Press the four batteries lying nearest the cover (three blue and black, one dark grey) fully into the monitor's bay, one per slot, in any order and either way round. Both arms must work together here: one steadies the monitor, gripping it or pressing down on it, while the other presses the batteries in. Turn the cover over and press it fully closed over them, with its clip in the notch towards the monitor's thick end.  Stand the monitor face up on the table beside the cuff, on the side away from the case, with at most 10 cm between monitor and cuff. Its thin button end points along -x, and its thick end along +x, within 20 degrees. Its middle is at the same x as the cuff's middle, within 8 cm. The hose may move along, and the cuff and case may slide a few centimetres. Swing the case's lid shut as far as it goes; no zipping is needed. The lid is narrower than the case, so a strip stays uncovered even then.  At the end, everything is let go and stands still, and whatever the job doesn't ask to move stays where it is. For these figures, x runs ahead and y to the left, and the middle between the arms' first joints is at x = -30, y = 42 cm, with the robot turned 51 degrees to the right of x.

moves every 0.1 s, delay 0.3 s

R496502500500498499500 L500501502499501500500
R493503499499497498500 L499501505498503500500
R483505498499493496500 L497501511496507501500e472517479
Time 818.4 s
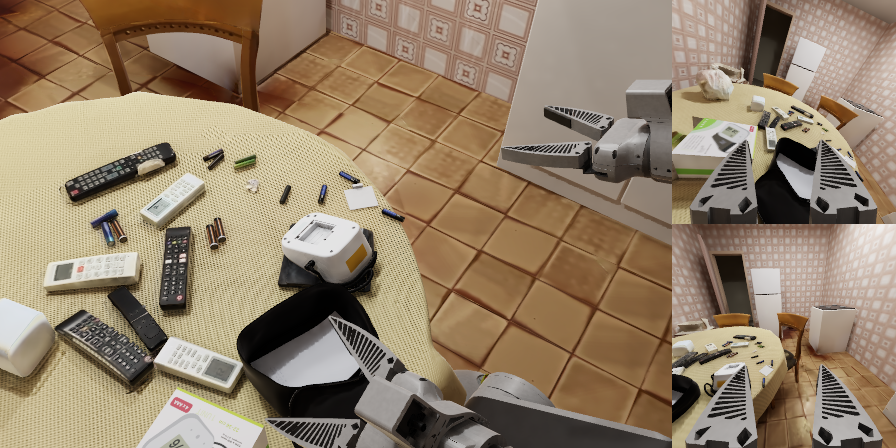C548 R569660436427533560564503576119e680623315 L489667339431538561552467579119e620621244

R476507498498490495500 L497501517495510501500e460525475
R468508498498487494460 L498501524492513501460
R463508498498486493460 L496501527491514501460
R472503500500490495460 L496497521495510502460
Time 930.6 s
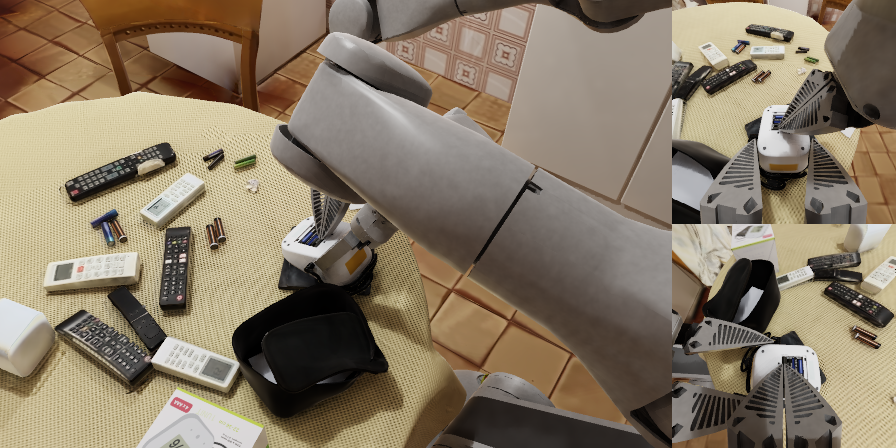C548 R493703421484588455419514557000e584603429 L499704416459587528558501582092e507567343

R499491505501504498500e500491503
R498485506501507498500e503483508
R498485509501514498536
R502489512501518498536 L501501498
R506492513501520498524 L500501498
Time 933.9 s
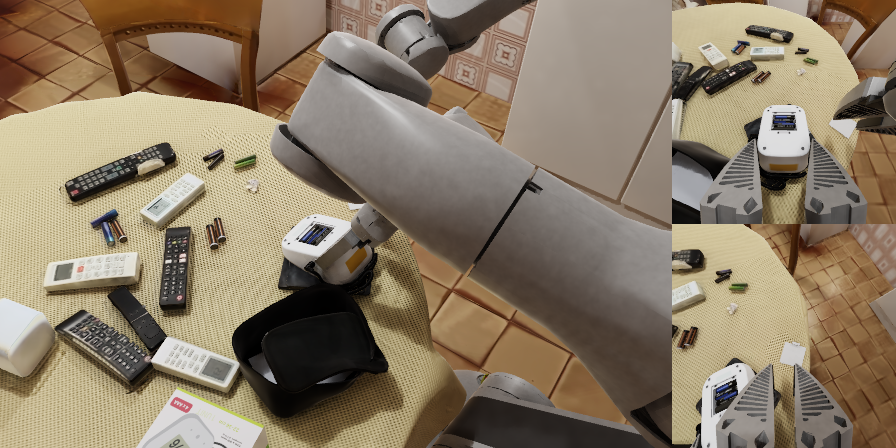C548 R509702448484596521588504546035e603595443 L499704416459586529558501582092e507567343

R501502505501508499500
R501502505501507499500
R500501504501506499500
R501501505501506499500
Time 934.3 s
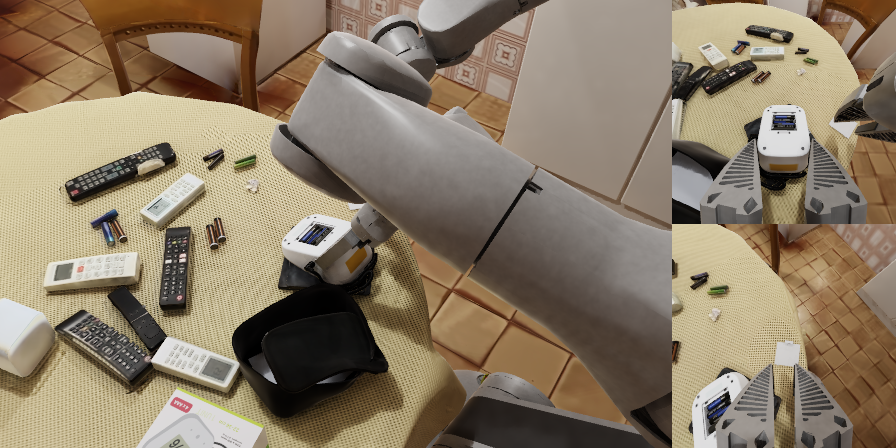C548 R511705449490597523594502534035e600596442 L499704416459586529558501582092e507567343

R501501504501506500500
R501501503501504500500
hold
hold
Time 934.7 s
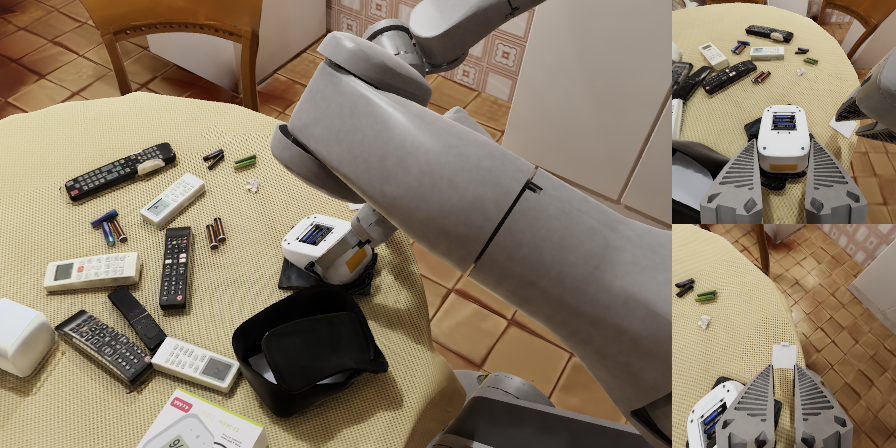C548 R511706451493597525597501525035e597595440 L499704416459586529558501582092e507567343

hold
hold
hold
hold
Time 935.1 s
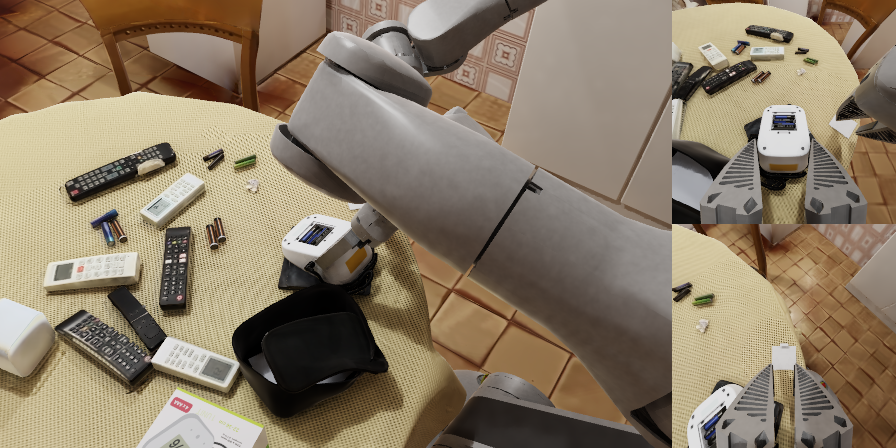C548 R511707451493596526597501523035e596595440 L499704416459586529558501582092e507567343

hold
R499502505 L500500500500500500528
R498505510 L500500500500500500529
R496510514 L500500500500500500525
R496512516 L500500500500500500505
R498509511
R498508508e500515497
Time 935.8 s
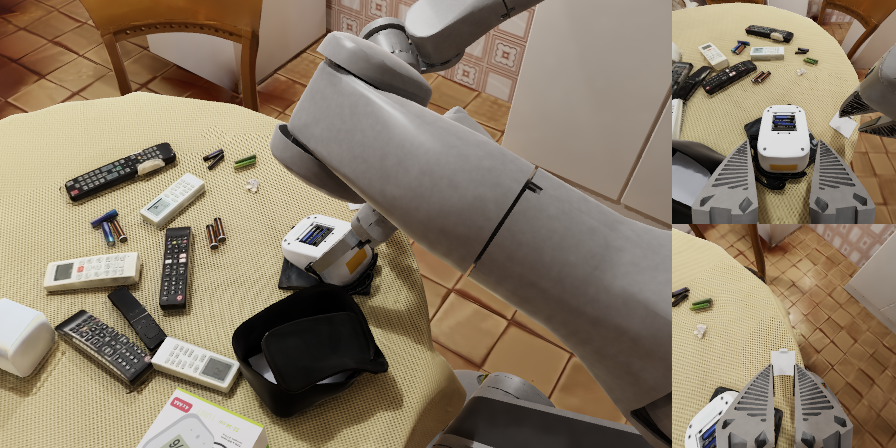C548 R511707455494596526598501522035e596596440 L499704416459586529558501582116e507567343

R497509509e500516496
R502512509
R500507505
R497504503
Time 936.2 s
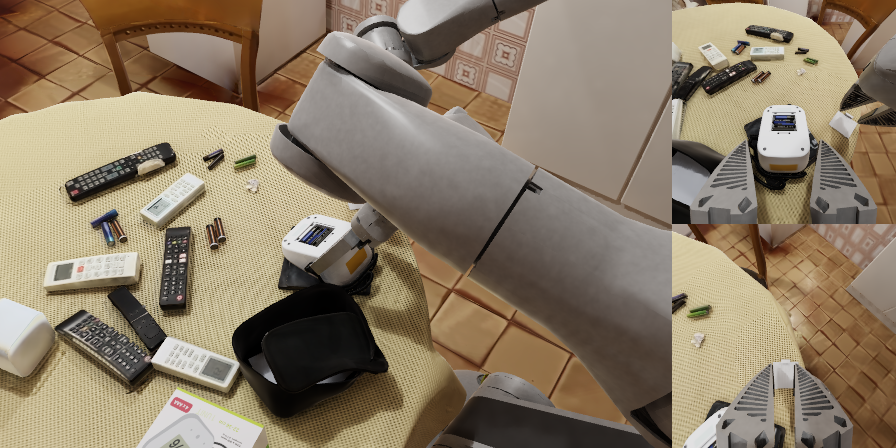C548 R509710460493596526598501522035e595599438 L499704416459586529558501582119e507567343

R497504503
R497505502
R497503500
R498503500
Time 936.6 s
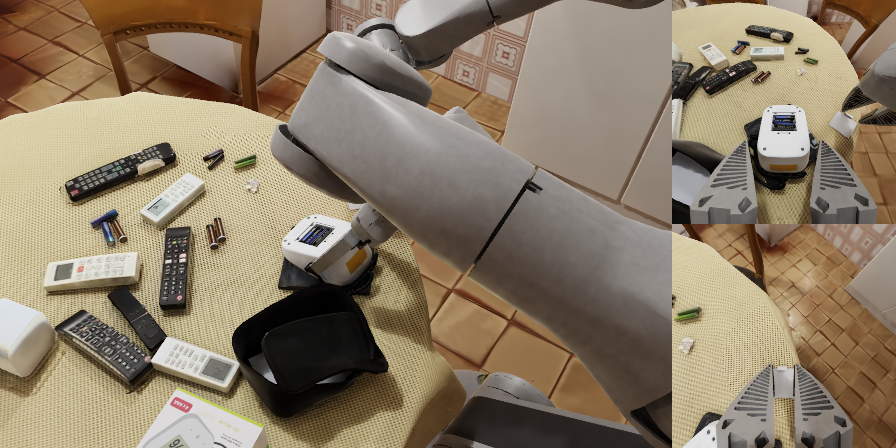C548 R510713463494596526598500522035e595602438 L499704416459586529558501582119e507567343

R498504500e500509498
R498505499e500509497
R503507499
R502504500
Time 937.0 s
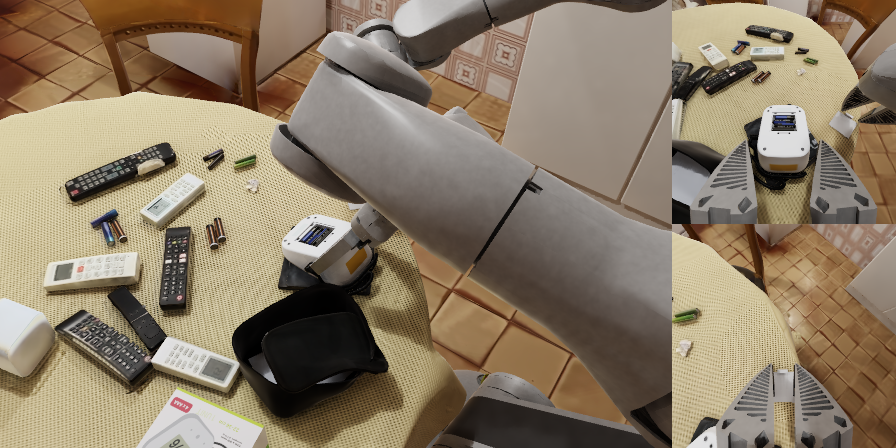C548 R509713464494596526598501522035e594603437 L499704416459586529558501582119e507567343

R501503500
R500503500
R500502500
R499502499
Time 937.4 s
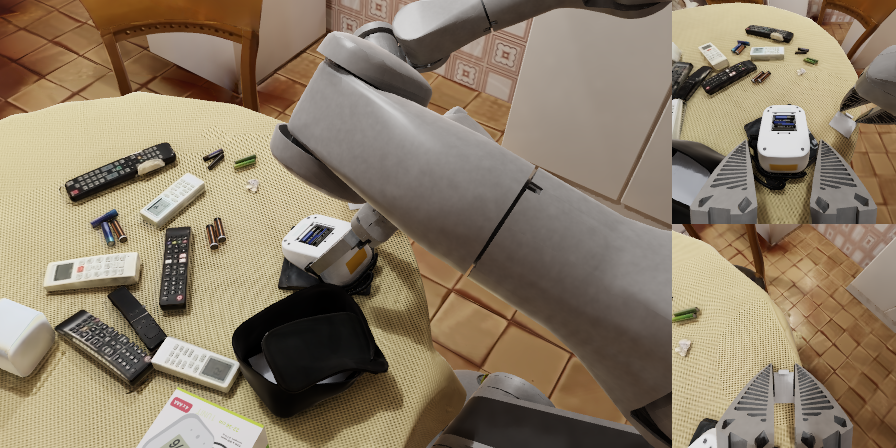C548 R509715464494596526598501522035e594605437 L499704416459586529558501582119e507567343

R499501499
R499501499
R500501499
hold
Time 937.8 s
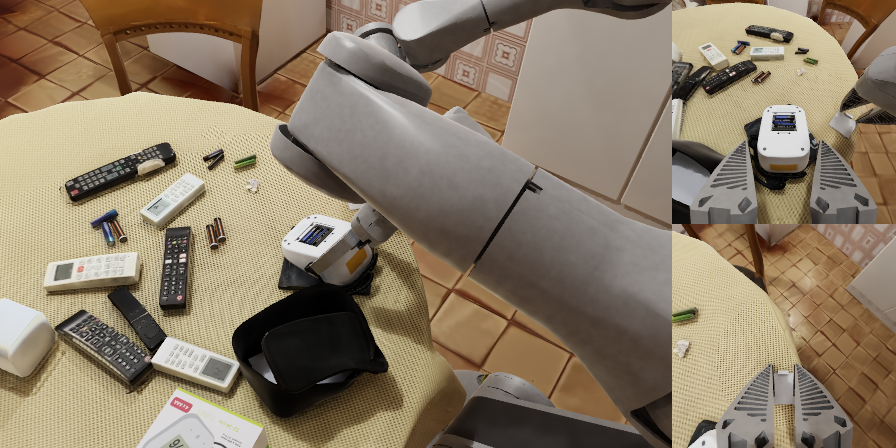C548 R509715464494596526598500522035e594605436 L499704416459586529558501582119e507567343

hold
R500500500500500500475
R500500500500500500475
R500500500500500500491
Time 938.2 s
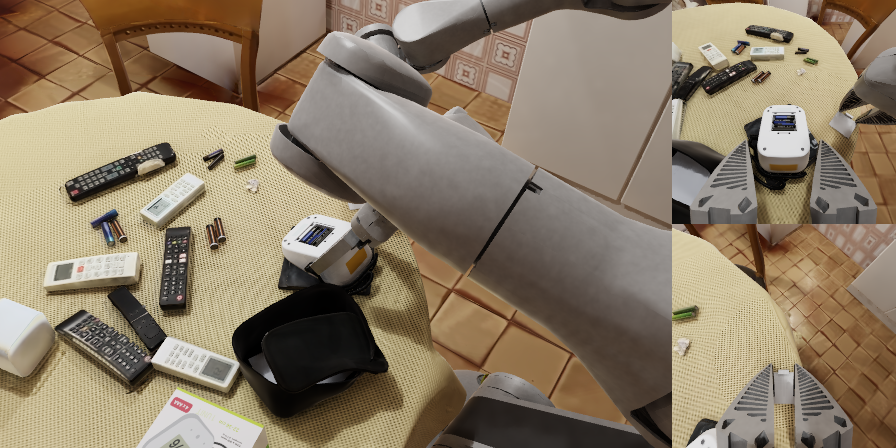C548 R509715464494596526597500522035e594605436 L499704416459586529558501582119e507567343

hold
hold
hold
R500500500500500500506
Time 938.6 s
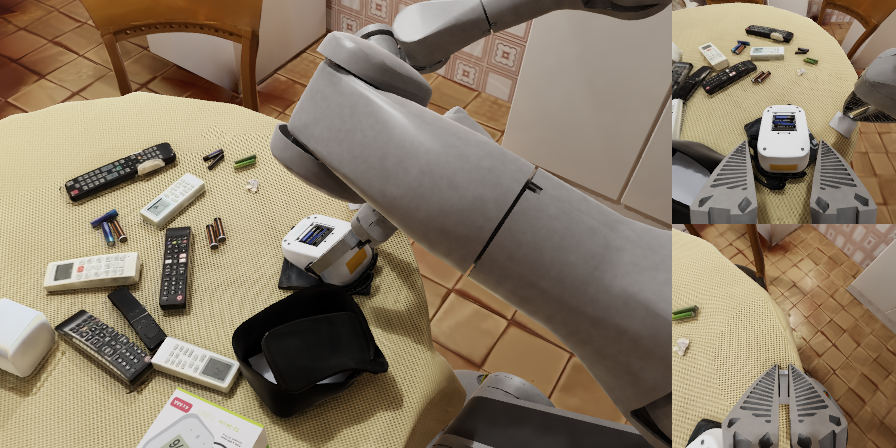C548 R509715464494596526597500522015e594605437 L499704416459586529558501582119e507566343

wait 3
R500496500 L501496500
R500492500 L502493499
R499485502502498501500 L503482499
R498478503503496502500 L503473498
R498477507507493503500 L503467498501500498500
R498477509511491504500 L502466496502500496500
R496479507512489505500 L500472495505500492467
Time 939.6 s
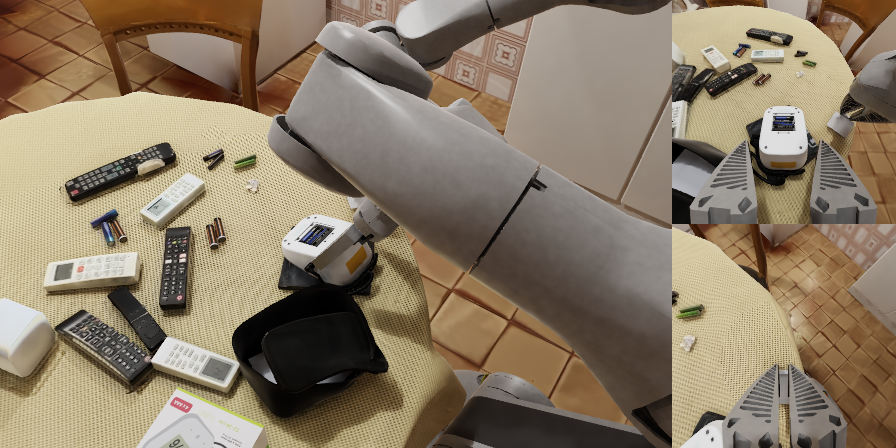C548 R509712463492596526597501525015e596603438 L500699416459586529558501582119e506563341

R495480507512488505500 L500479495507501488467
R496481507513487506500e512474509 L499486492508500484471
R496480506513487506500e511471508 L498490491508500482490
R491474505513487507500 L497492490508500482495e468516437
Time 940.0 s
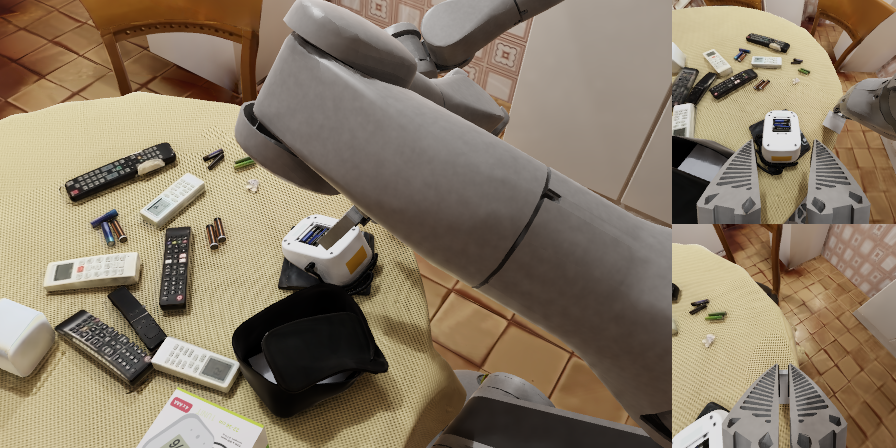C548 R508705465483591538592501540015e602597442 L502688415467588533559492580092e501555331

R492477504513487507500 L497492491509500482500e472523436
R497483500513487506500 L498498488509500481500
R497483498513487506500e502479502 L498497489509500482500
R498484496513487506500e498477500 L497497490508500482500
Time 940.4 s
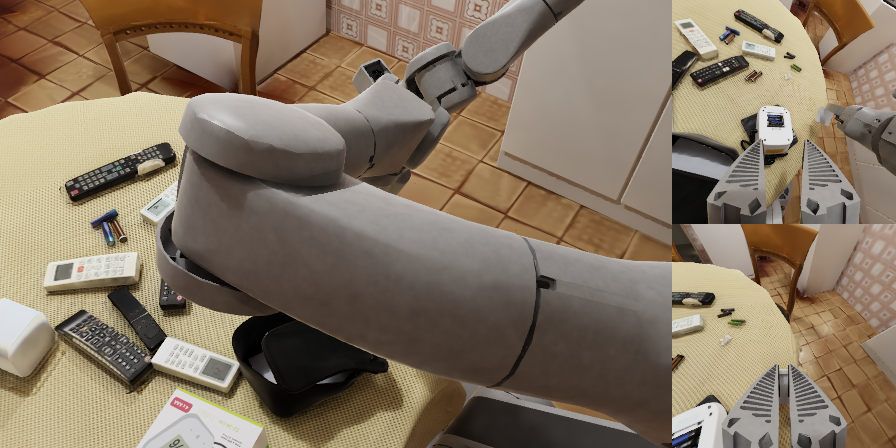C548 R507699467467581549582498557015e607589445 L502683413489589545556468577071e490556309

R490477494513486507500 L497497491508500482500e494525462
R493481493513487506500 L498497490509500482500e496527467
R497484495513487506500 L499503486508500482500
R497486492513487506500 L499501488508501482500
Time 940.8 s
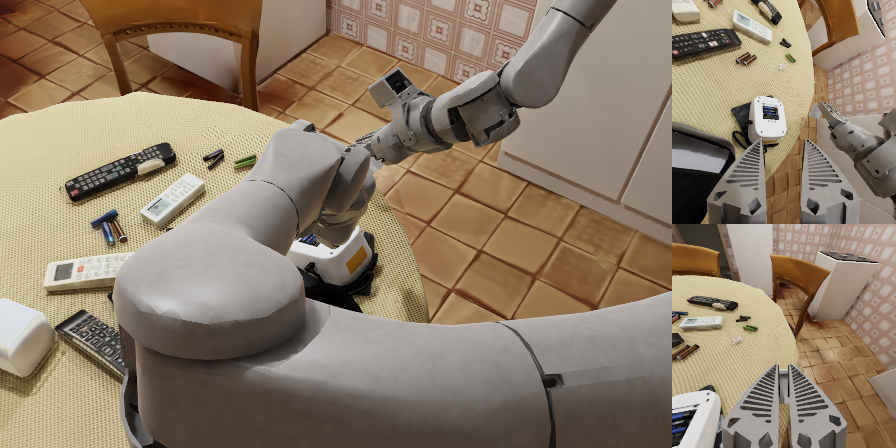C548 R507694466451567555569492572015e609584446 L503680410512582556546445570071e485563291

R498486492513487505500e492495498 L499500489508501482500
R499489487512487505500e493499498 L499501489508501482500
R498488485512487506500 L499501490508501482500e497528504
R500492486509485504500 L500502489508501482500e497531510
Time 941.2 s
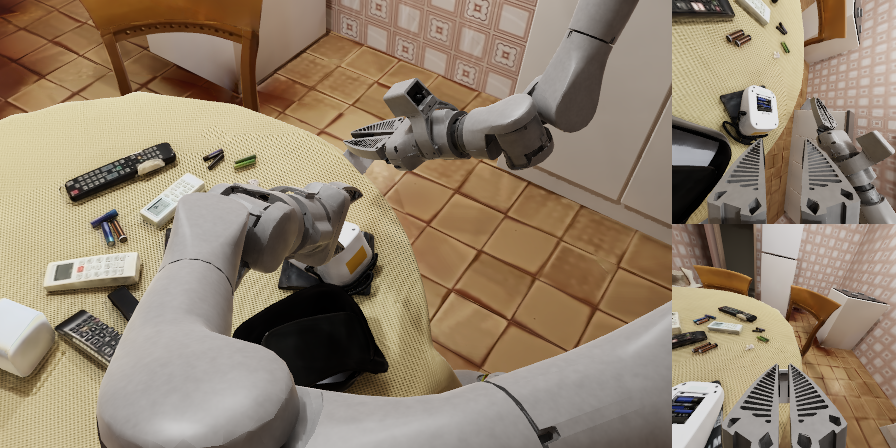C548 R505688463435552555555482582015e609582446 L503678406533567566530426561071e483572283

R497493491505490502500 L503509489503501489500
R499494502504499502500 L503509495499501497500
R498495501504502503500e602581507 L502502501
R503496497509498504500e604583504 L502500497504501492500
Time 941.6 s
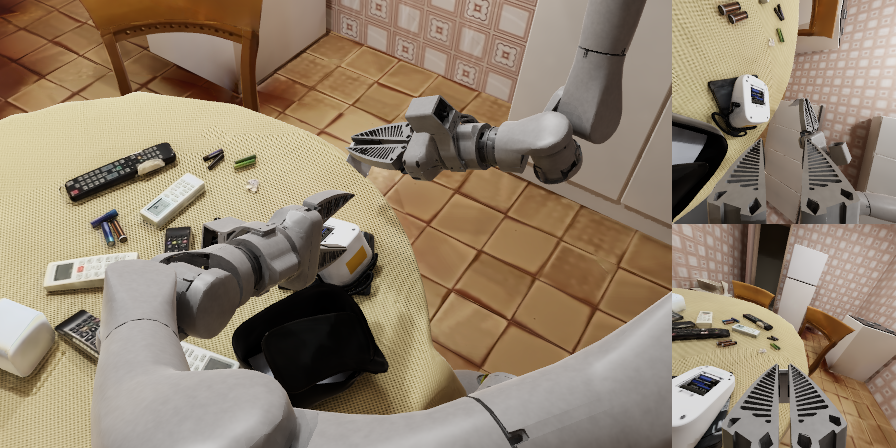C548 R505685457422541547539473588015e608582446 L502676403548549573511414551071e483580284

R523500514516496503500e590565496 L502498494507501486500
R531507517518494502500e561537492 L503505490505501485500
R520509497513491502500 L504505494503501490500
R508501484512488503500 L504505496502501494500
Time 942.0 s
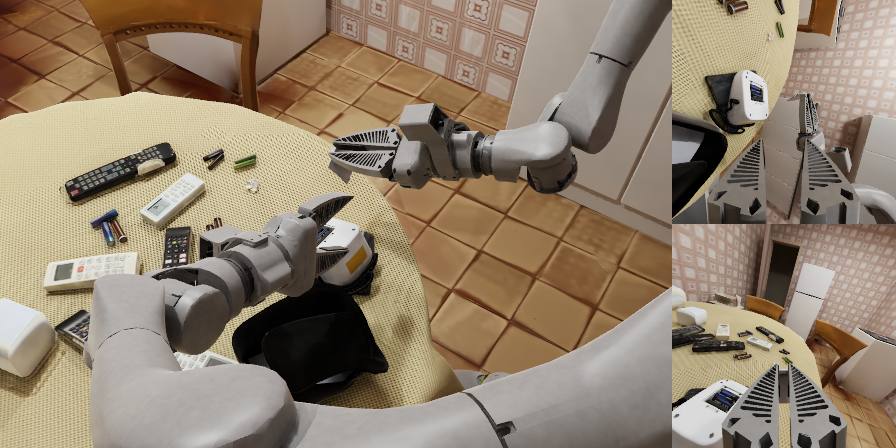C548 R499679449415531542533470590015e624596448 L502676402552542574505412547071e482584287

R505498479512488504500e520515493 L502503498501501497500
R504497478512488505500e522519491 L502504499
R511507479512488503500 L502502500
R508504478512487503500 L502501500
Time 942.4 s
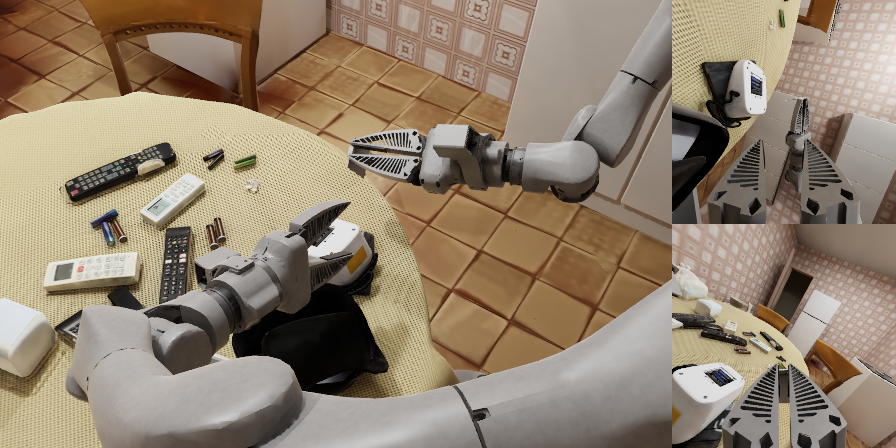C548 R504678446407517533521452585015e639605445 L502676400557531576494409542071e483591293

R505499475512487504500e513513493
R504498473512487505500e515516491
R511508474512488503500
R509506470512487503500
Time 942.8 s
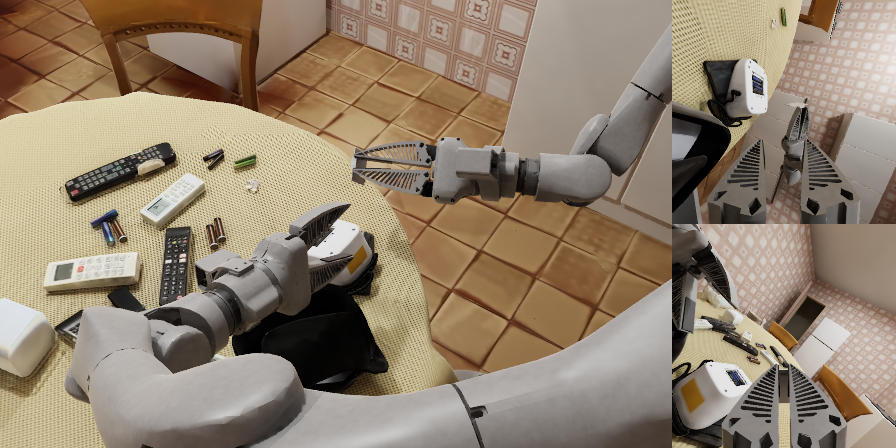C548 R505675435401506516509437577015e644610443 L502677400558531575494410542071e483592294

R505501467512487505500e506513493
R505500465512487505500e508516491
R511510468510489502500
R508506473509490502500
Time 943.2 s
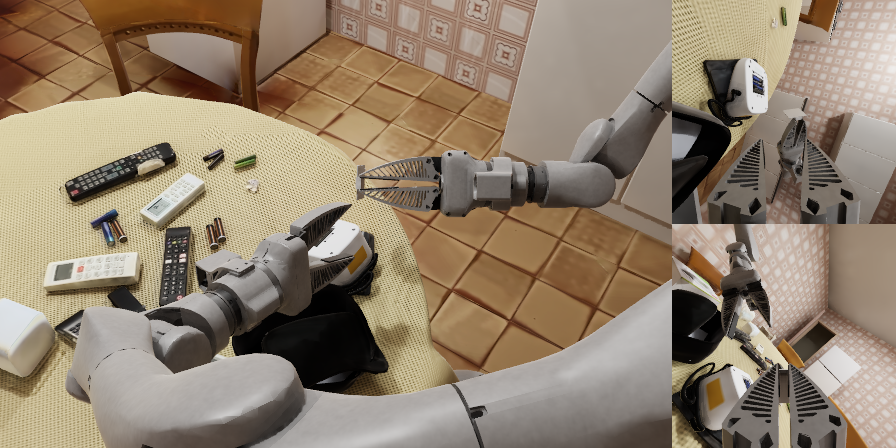C548 R507674422400497497500424565015e647614441 L503677400558531575494410542071e483592294

R503500478507491503500
R501499489504496502500e506510494
R500498490503496502500e509511493
R508507487503496500500 Le500496505
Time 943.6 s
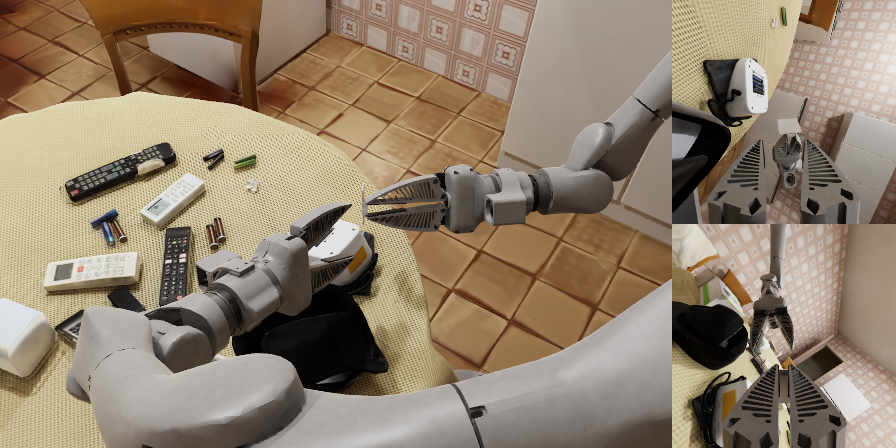C548 R510676410402494480495415552015e649618439 L503677400558531575494410542071e483592294

R505505487503496500500 Le500495506
R502501491503497501500 L497495503
R501500493502497501500 L498498501
R500500495502498501500e504507495
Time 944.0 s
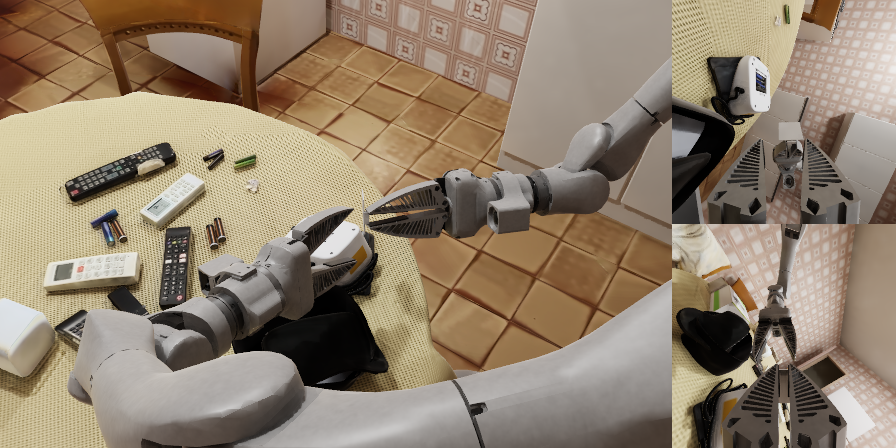C548 R511675405404492473494412546015e650621437 L503677399558531575493410543071e483592295

R500498494502498501500e505508494
R505506492501498499500
R503503492501497500500
R501499494
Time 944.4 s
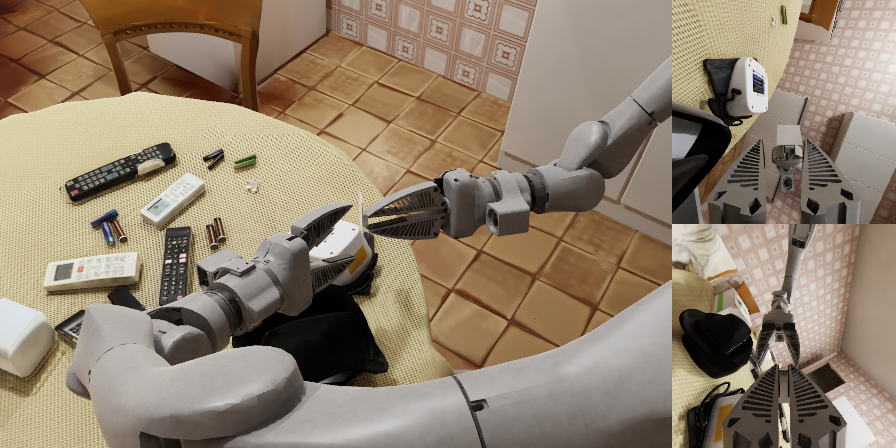C548 R510674403405492470495409542015e650622436 L503677400558531575494410542071e483591295

R500498496
R499498498e502504497
Re502504497
R503503498
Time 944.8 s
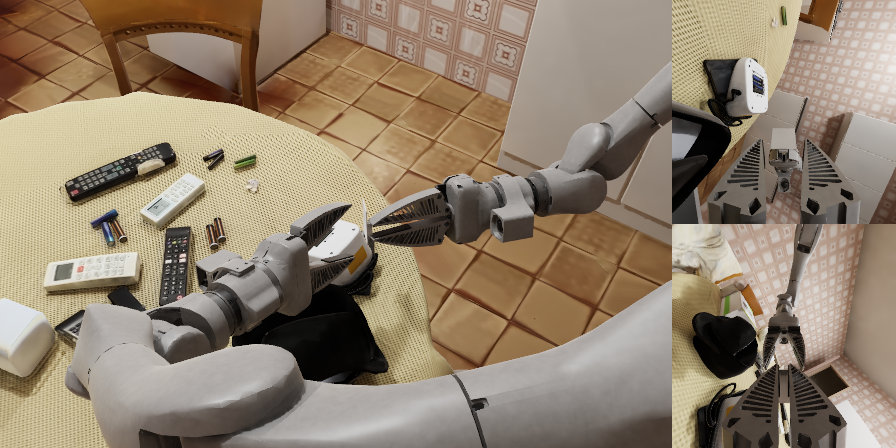C548 R511675400406493467493409541015e651623436 L503677400558531575494410542071e483591295

R502502498
R500498500
R499498501
R499498500
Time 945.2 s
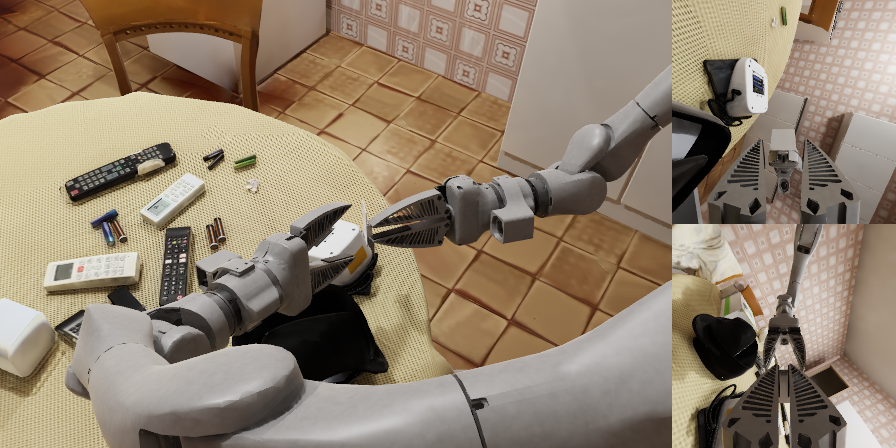C548 R511676400406493467493409541015e651624435 L503677400558531575494410542071e483591295

hold
hold
hold
hold
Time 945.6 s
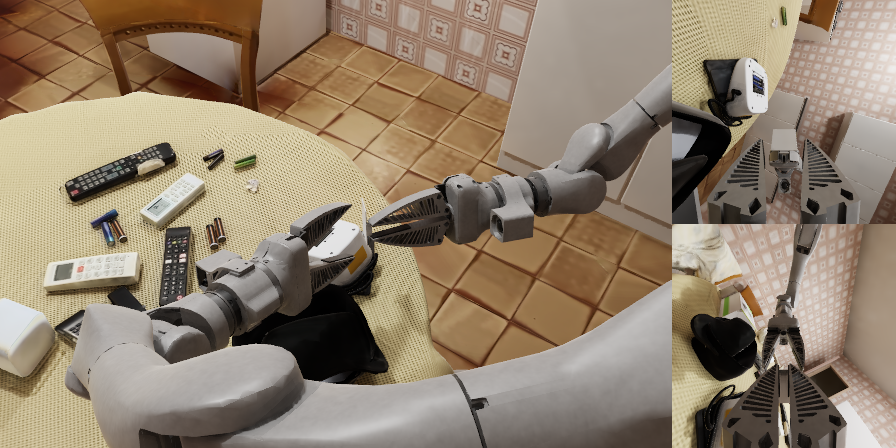C548 R511675400406492467493409541015e651624435 L503677400558531575494410542071e483591296

L504502505
L507504509500500499500
L510505509
L509507507500501498500
L508506506e502506511
L508506504
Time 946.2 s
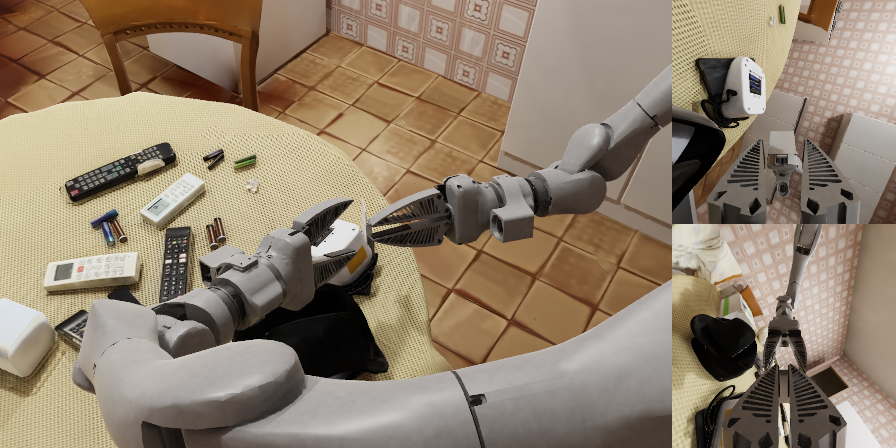C548 R511675400406492467493409541015e651624435 L504677403558530576493409542071e483591297

L505504503
L503502502
L503503502
L505503502
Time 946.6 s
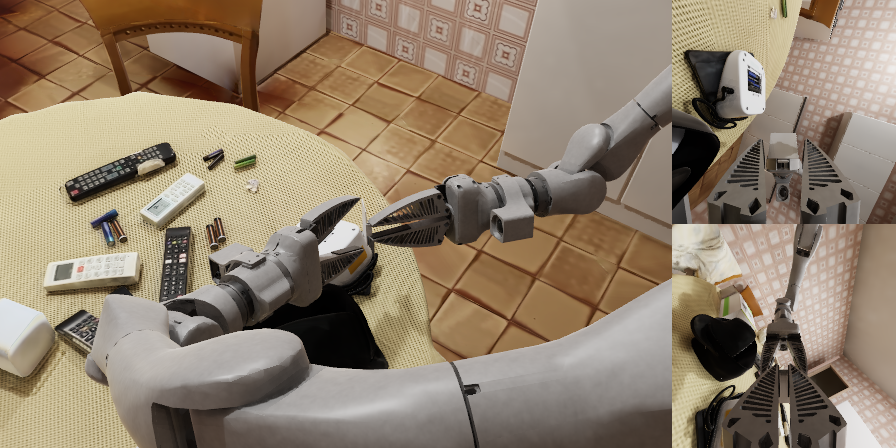C548 R511675400406492467493409541015e651624435 L506678405559529575492409541071e483593300

L506504502
L505504501
L503503500
L503503499
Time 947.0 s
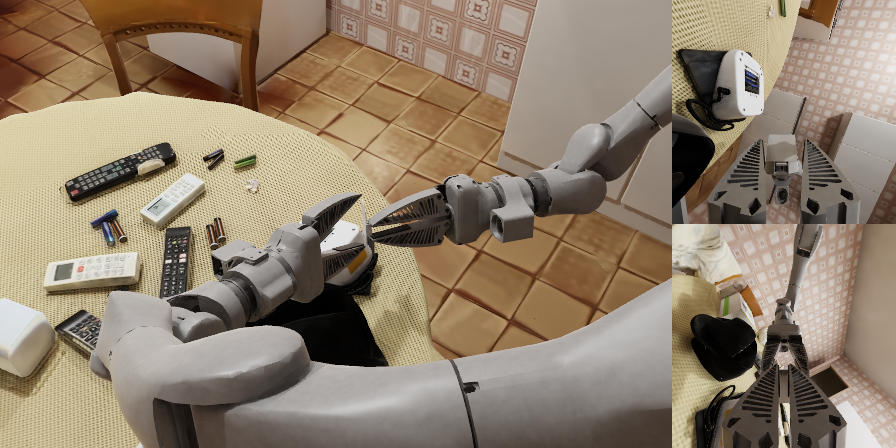C548 R511675400406492467493409541015e651624435 L507678407559529575492409541071e483593301

L502503499
L502503499
L502503498499501499475
L502501499499501500475
L502500500500500500490
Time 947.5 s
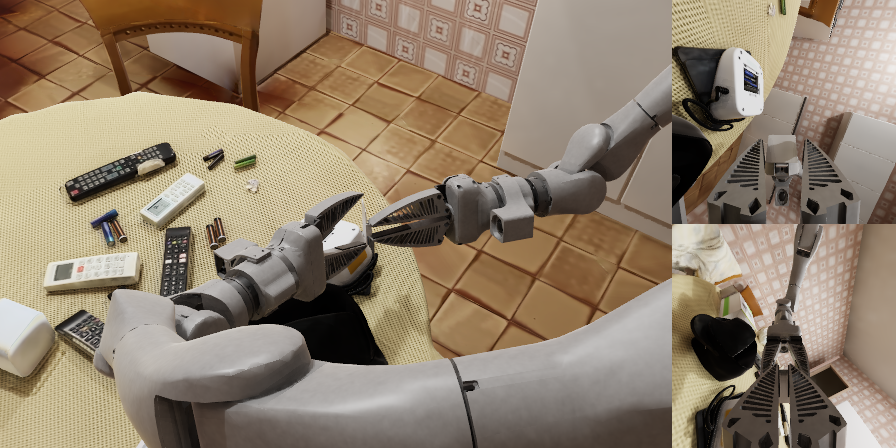C548 R511675400406492467493409541015e651624435 L508679407559529575492409541071e484593301

hold
hold
hold
L501499499500501499507
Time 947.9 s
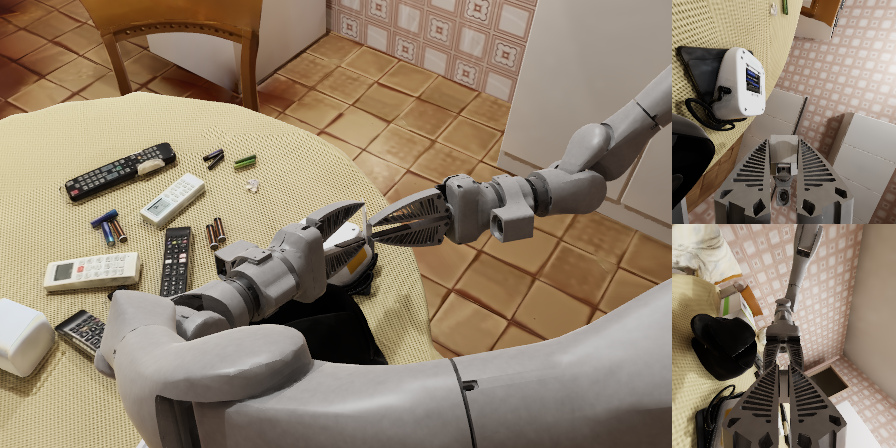C548 R511675400406492467493409541015e652624435 L508680407559530575492410542050e484593302

hold
hold
hold
hold
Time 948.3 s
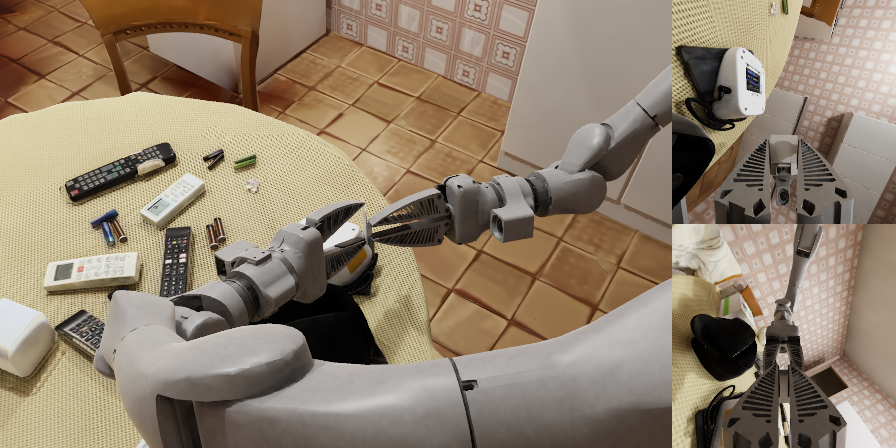C548 R511675400406492467493409541015e652624435 L508680407559529575492410542050e484594302

R500500500500500500521
R500500501500500500521
R500500501500500500513
L500503499
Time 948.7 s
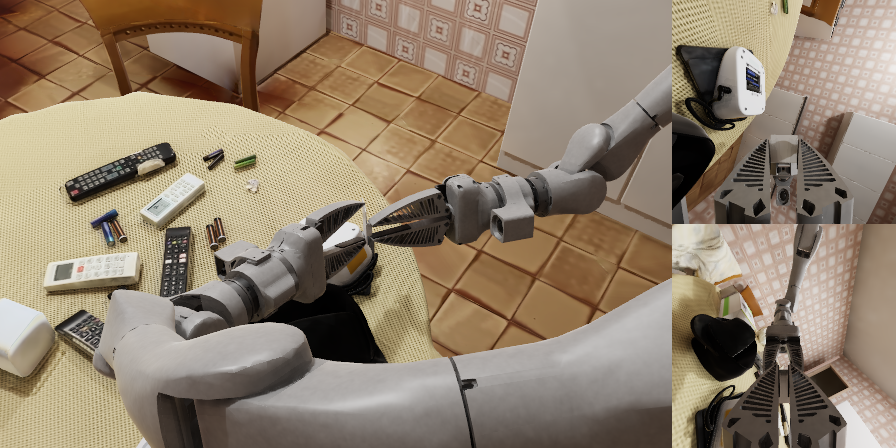C548 R511675400406492467493409541019e652624435 L508679407560529575492410542050e484594302

L500503499
L500503499
L500503499
R502499501 L500502499
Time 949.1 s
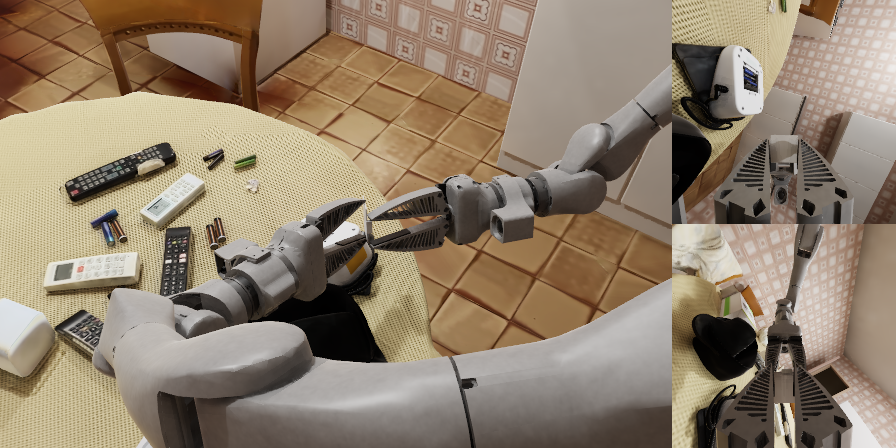C548 R511675400406493467493409541035e652624435 L508679407560528575491409541050e484594302

R505500502
R513502504 L499501501499499502500
R520504506 L498500502498499504500
R526505514501499499500 L491497507496499509500
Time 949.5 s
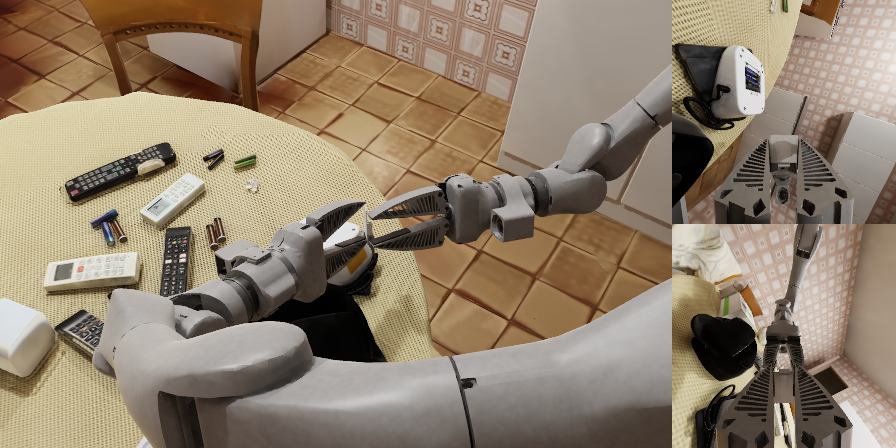C548 R512675400406492467494409541035e652624435 L508679407560529575492410542050e484593302

R529505520501498499500e519497494 L490499509494500512500
R525503528502497498540e515497496 L489496511494499513500
R525509529503496495540 L490498511493499514500
R516505524503497496540 L491497509495499511500
